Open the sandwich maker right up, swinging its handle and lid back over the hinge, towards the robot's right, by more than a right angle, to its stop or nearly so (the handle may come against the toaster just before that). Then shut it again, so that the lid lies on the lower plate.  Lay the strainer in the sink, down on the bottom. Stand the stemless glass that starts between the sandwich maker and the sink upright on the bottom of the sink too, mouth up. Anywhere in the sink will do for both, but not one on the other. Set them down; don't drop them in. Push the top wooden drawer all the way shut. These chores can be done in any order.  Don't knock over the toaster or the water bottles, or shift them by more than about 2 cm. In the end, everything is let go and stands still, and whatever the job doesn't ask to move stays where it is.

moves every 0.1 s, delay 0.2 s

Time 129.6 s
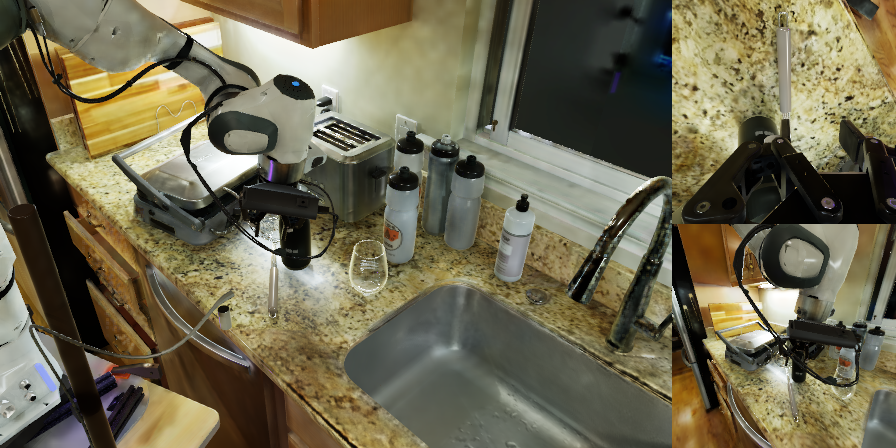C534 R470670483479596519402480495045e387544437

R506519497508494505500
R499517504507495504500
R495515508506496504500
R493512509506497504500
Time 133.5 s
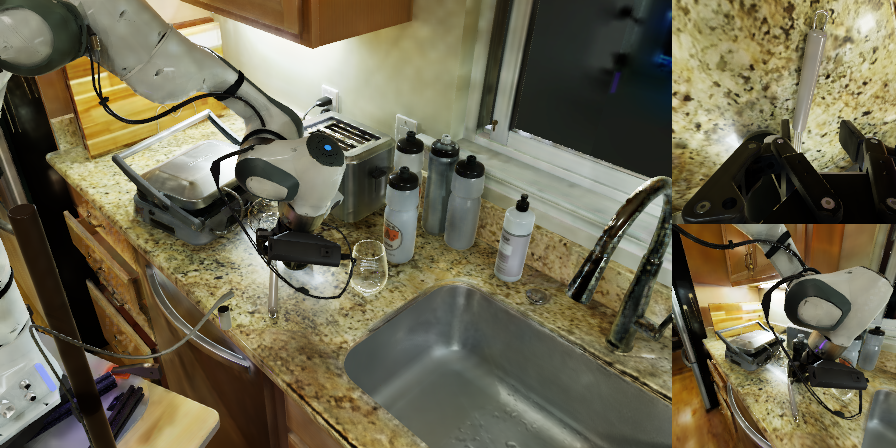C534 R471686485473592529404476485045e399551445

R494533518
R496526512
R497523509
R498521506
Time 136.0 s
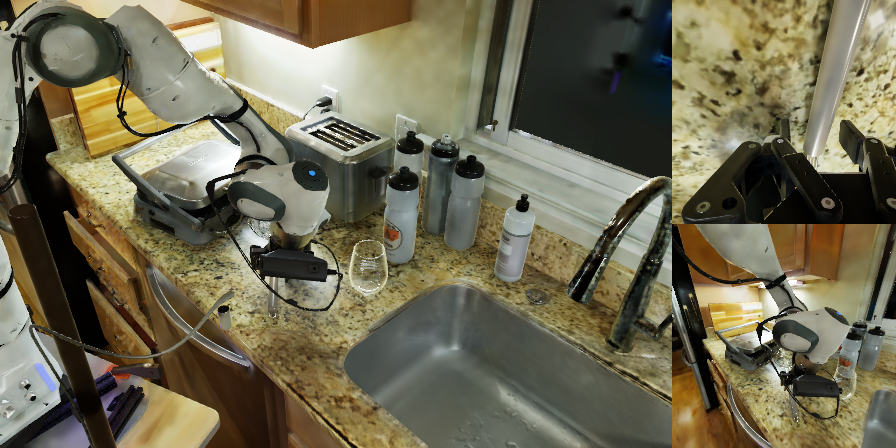C534 R467703494474592528404477487045e404559453

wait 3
R500500499500500500460
R499500499500500500460
R499500499500500500460
R498500500500500500467
R498500500500500500477
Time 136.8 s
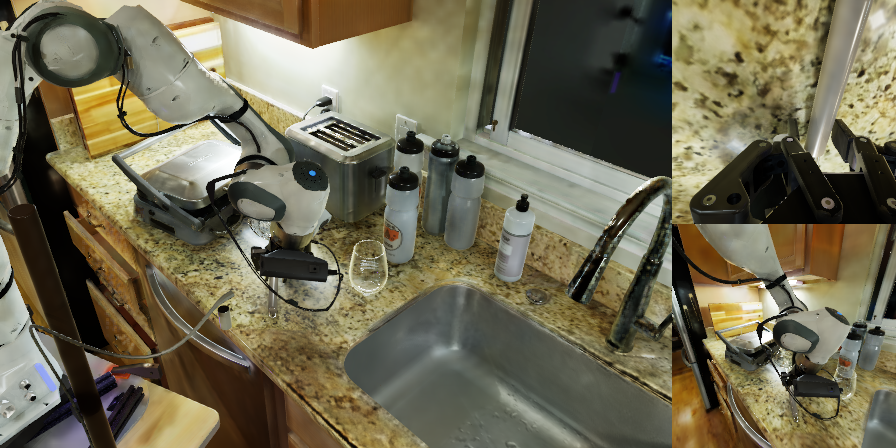C534 R467704494474592528404477487021e404559453

R498500500500500500479
R498500500500500500479
R498500500500500500479
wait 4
R496487501500502500490
R494475502501504500490
R486453504503511500490
R480432507505517500490
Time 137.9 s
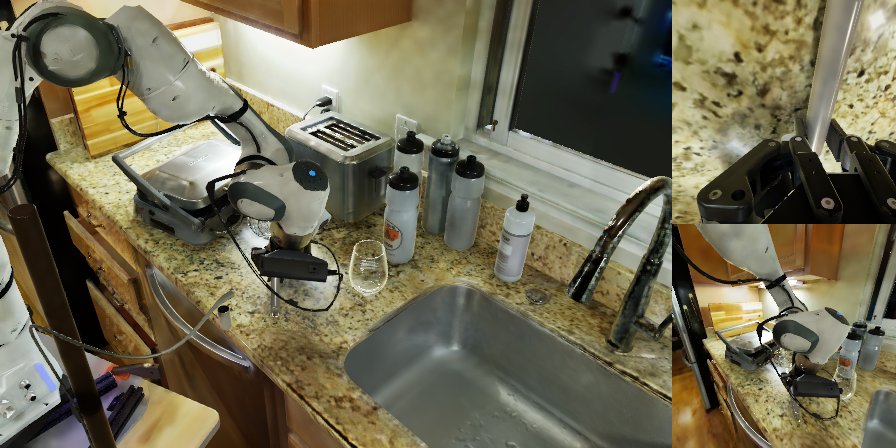C534 R466703494474592529403477488021e401556452

R473418509506523500490
R477432506505519500490
R473432505506521500490
R480454501504516500490
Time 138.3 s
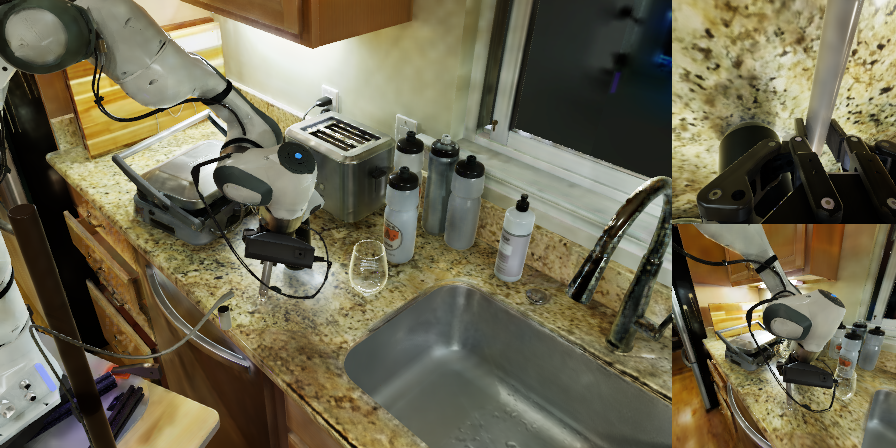C534 R462688497479591535403477501021e394550446

R486469498503511500490
R492481497502506499490
R498488497501504499490
R501491499500504499490
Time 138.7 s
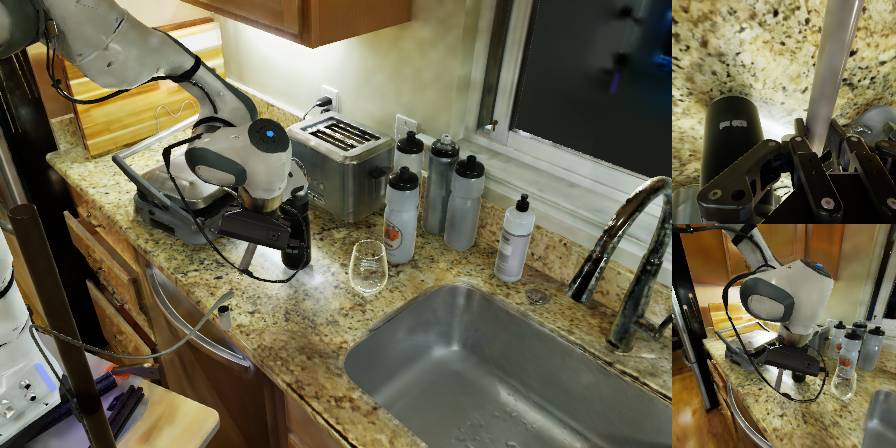C534 R457679498483590541403477510021e386543439

R502490500500503500490
R502490501
R501492500
R500495499
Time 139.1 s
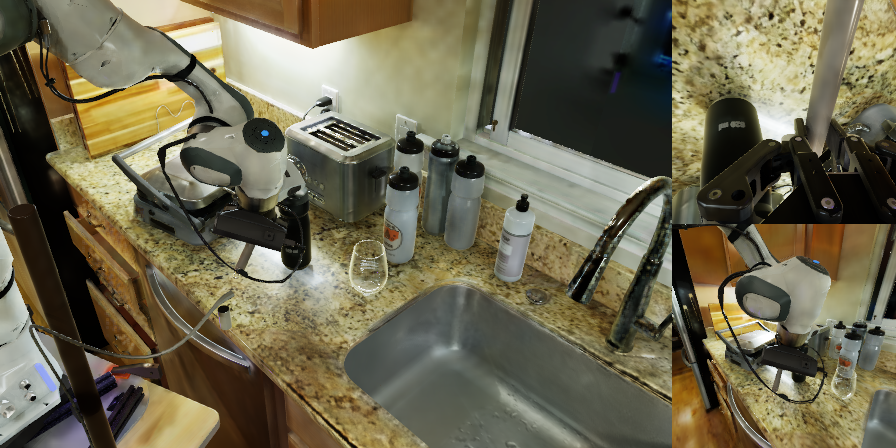C534 R457678498484590541404477513021e384542438

R499498499
R499500498
R499502499
R499502499
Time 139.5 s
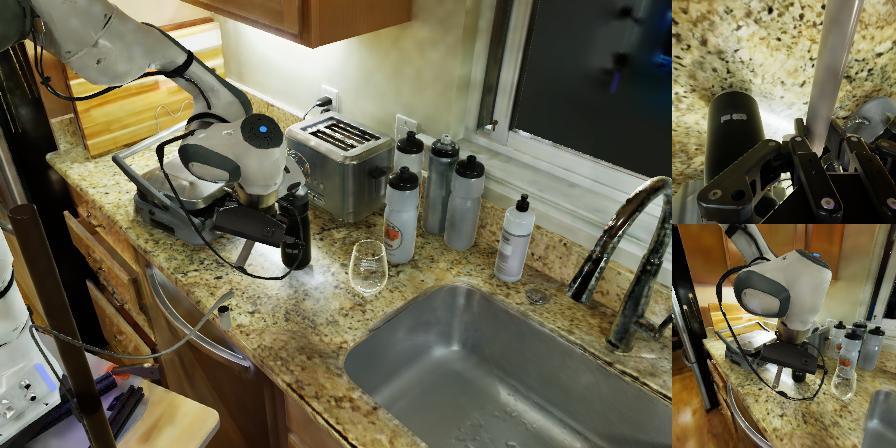C534 R457676498485590542404477514021e383542437

hold
hold
hold
hold
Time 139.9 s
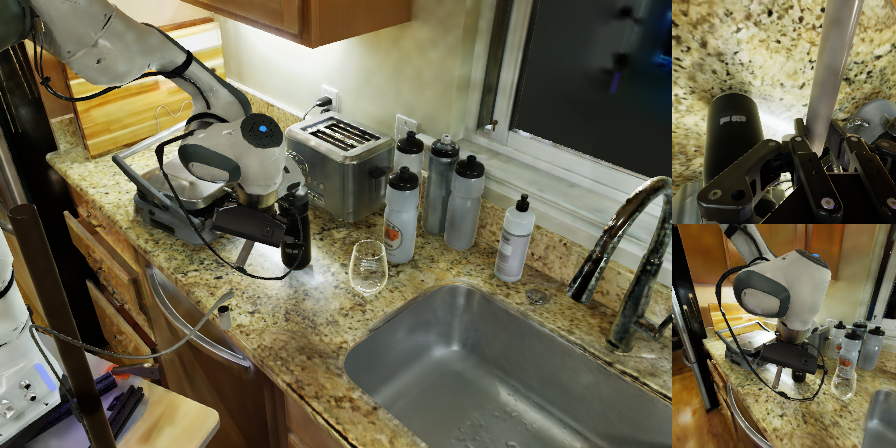C534 R457676498485590541404477513021e383542436

R493482503502508500490
R485464506504516499490
R479447508506523498490
R475435508508526497490
R474430505508527497490
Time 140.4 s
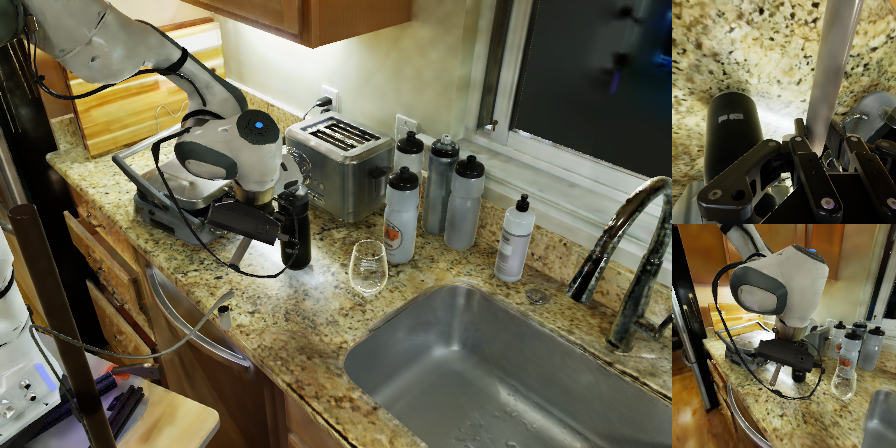C534 R455669500490589544407476527021e376539430

R476430501508528497490
R487430494507527498490
R498429489507527499490
R521437477505523501490
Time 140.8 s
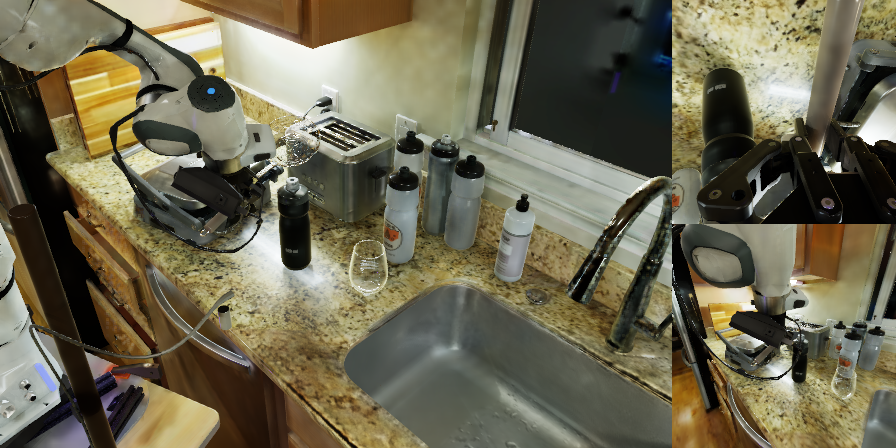C534 R449649502502586552417473549020e362537416

R540446469503519504490
R548465466501512506490
R552478469500507507490
R553488474499504506490
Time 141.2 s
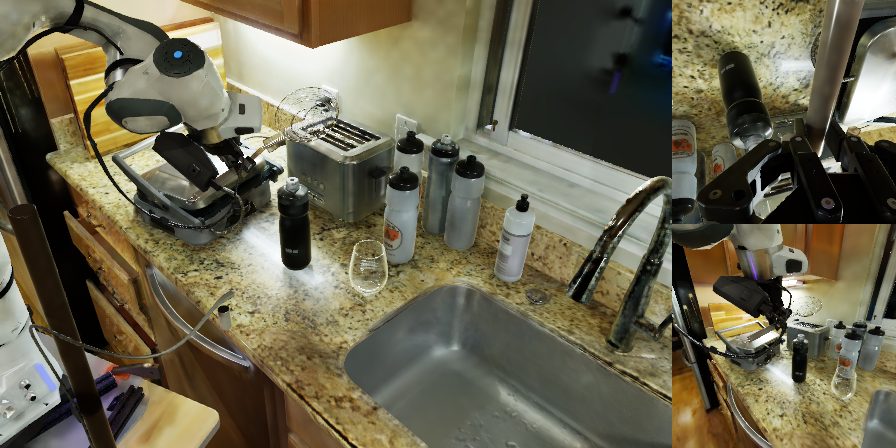C534 R457633494509583555428467561020e354537409

R543496484498502505490
R544501486497501504490
R546503485496500505490
R551503481496500505490
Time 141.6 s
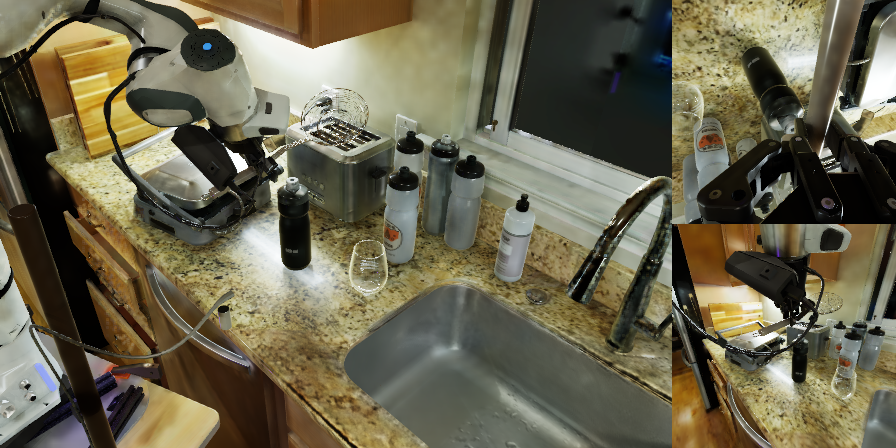C534 R466631488506584554433463564020e358537410

R545503484497500504490
R547505482497501503490
R547507481497500503490
R550508478496501504490
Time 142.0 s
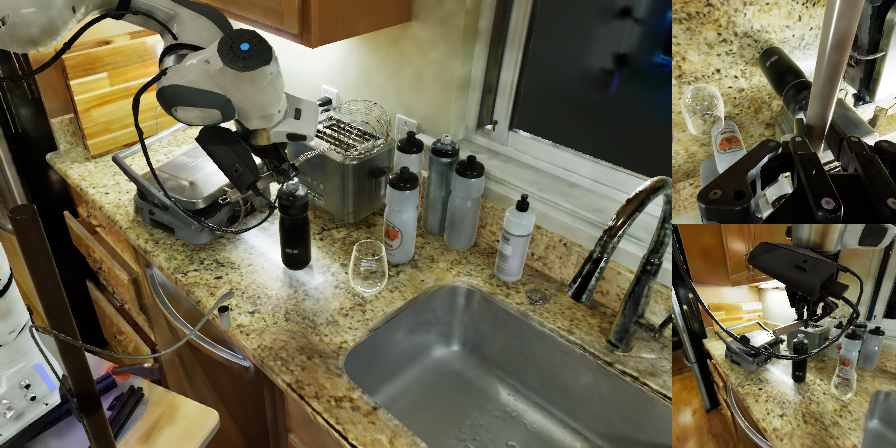C534 R477631481503585552437461567020e367537416

R543507482497500503490
R545509481496501502490
R545511480496502503490
R548512477496503503490
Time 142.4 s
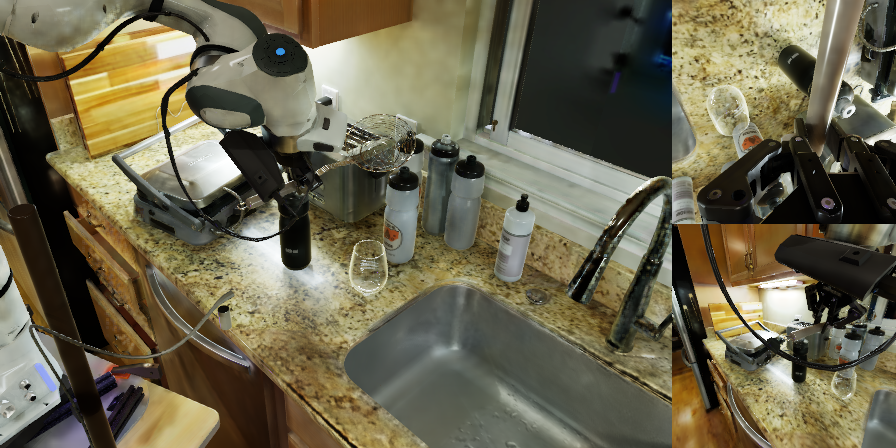C534 R486633475501587550441460571020e374538420

R541510482496502503490
R542512481496504503490
R543514480496506503490
R546516477495508504490
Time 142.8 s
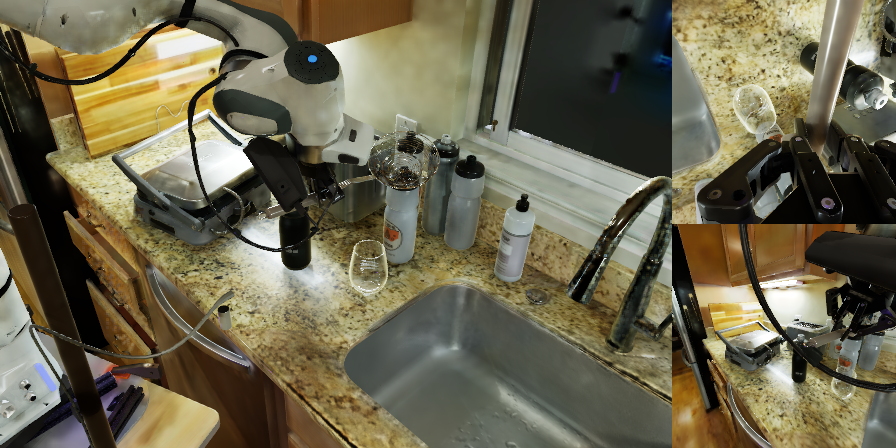C534 R496636468500589546447461575020e383540425

R539513482496507504490
R540516482496508504490
R541518481496510504490
R544521478495511504490
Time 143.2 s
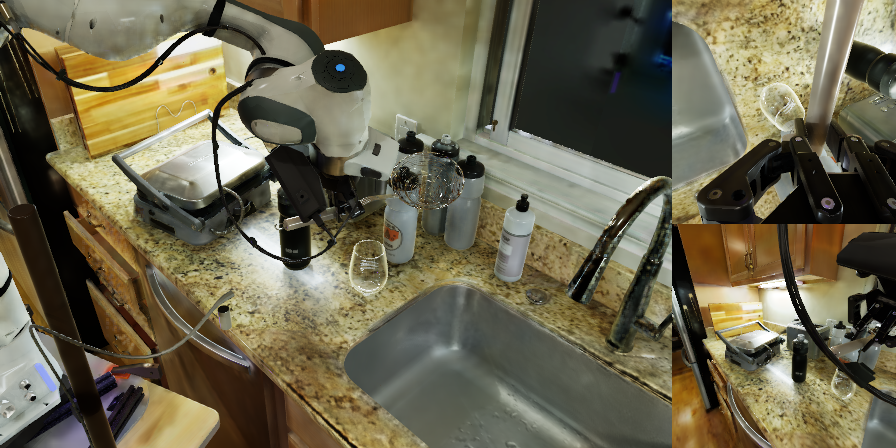C534 R505640460501591542455463581020e391543428

R537518483496509503490
R537521482496509504490
R538524482496511504490
R541527480496513504490
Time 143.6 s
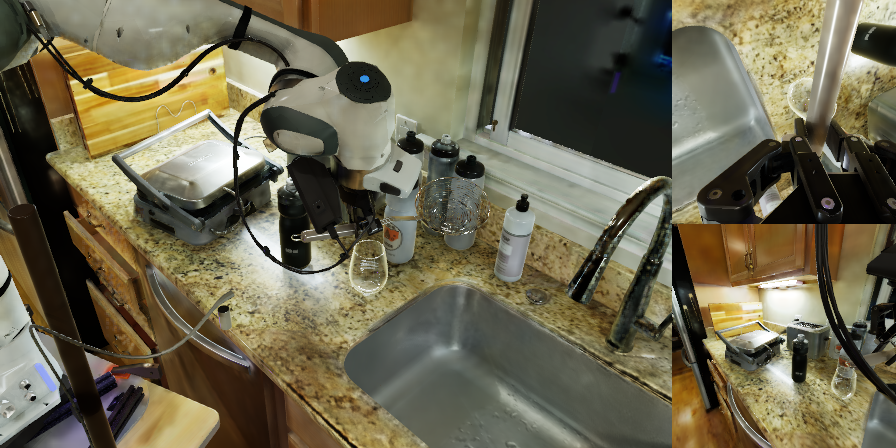C534 R513645454502593537465466587020e398547431

R536523484497510503490
R536527485497510503490
R537530486497511503490
R540534485497513503490
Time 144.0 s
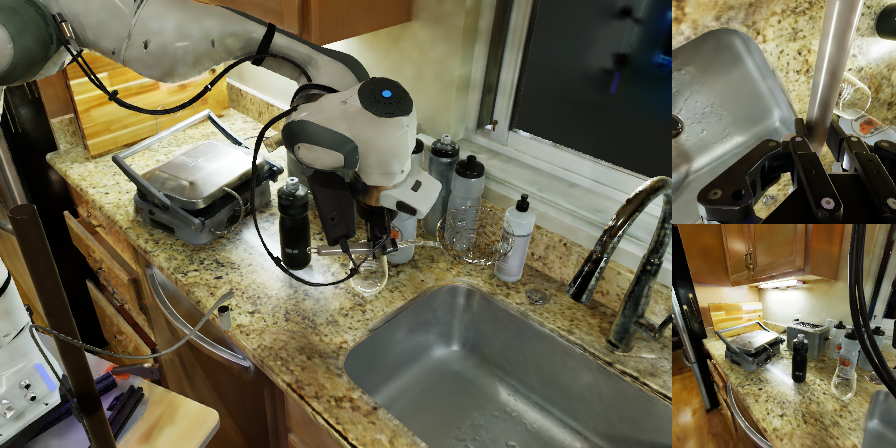C534 R521651447502595531477470593020e405552434

R534529489499510502490
R535534490499510502490
R536537490499511501490
R538542489498513501490
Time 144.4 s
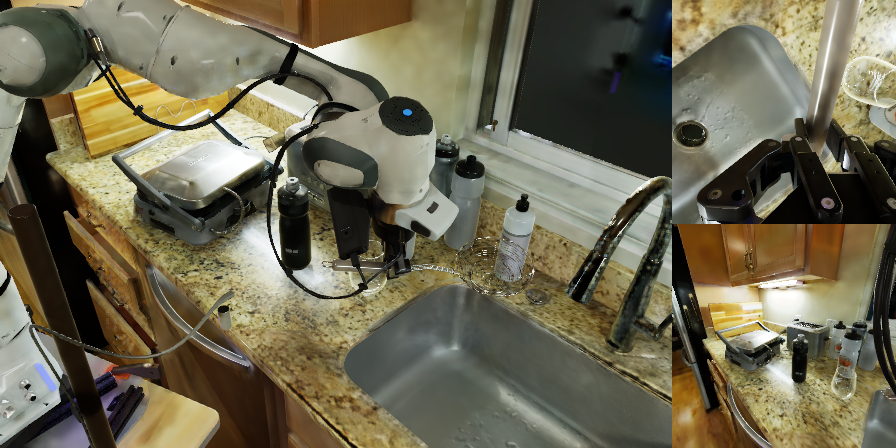C534 R526657442502596528487473595020e411557435

R533536492499510500490
R533540494499509500490
R533543495499509499490
R535548495499510499490
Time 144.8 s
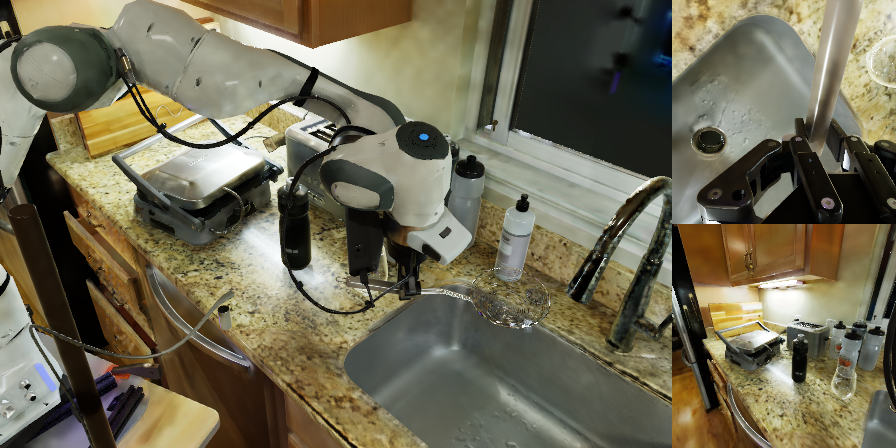C534 R533668438503597524499476597020e419565437

R530541497500508498490
R529544499500508498490
R528547501501508498490
R529551503501508498490
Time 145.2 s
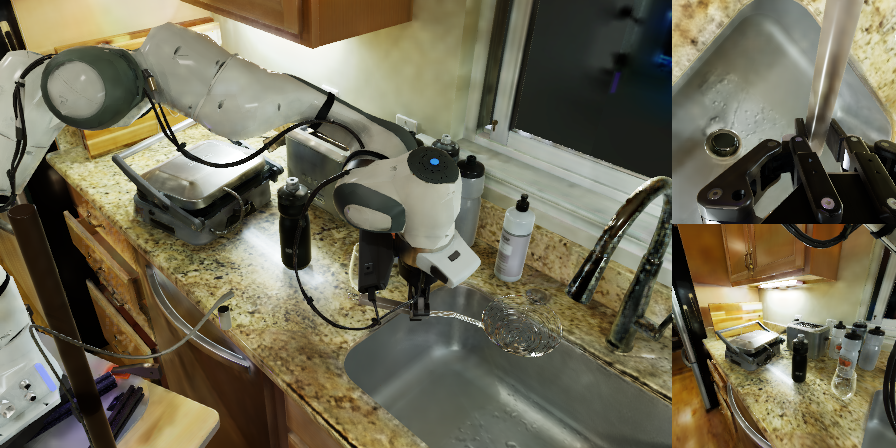C534 R538677436504598521506479598020e424571438

R525544503502506498490
R524547504502506497490
R524549504502506497490
R524553505502507496490
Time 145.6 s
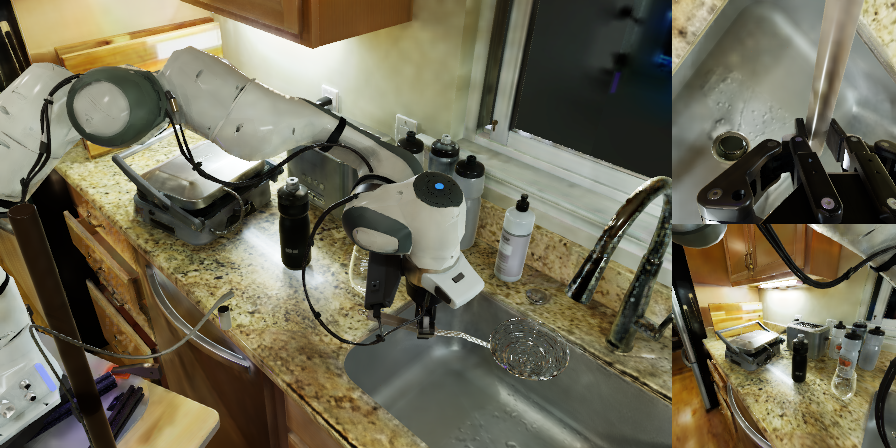C534 R542688436506598518512481597020e428579439

R521545505502506497490
R520548505502505497490
R520550506502505497490
R520555506503505496490
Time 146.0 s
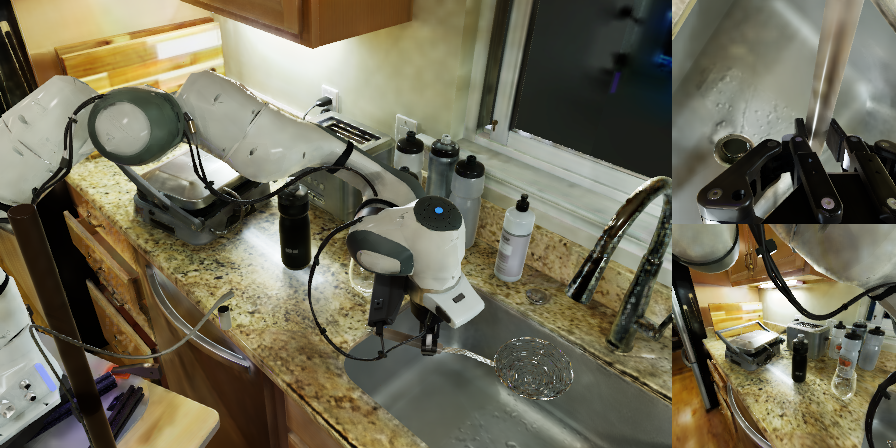C534 R545700436508598516517482597020e432587440

R518547505503504496490
R516550505503504496490
R516551506503504496490
R516556507503505496490
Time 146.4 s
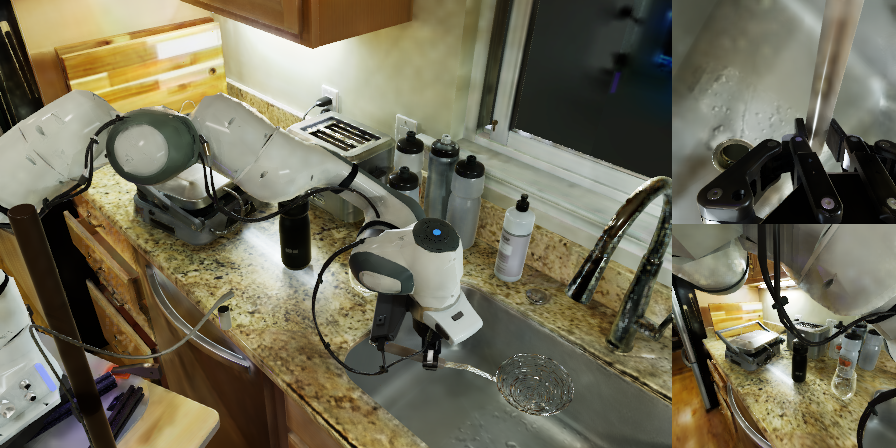C534 R548710437510598515519483597020e435594440

R514547506503504497490
R513550505503504497490
R513552505503504496490
R513557505503504496490
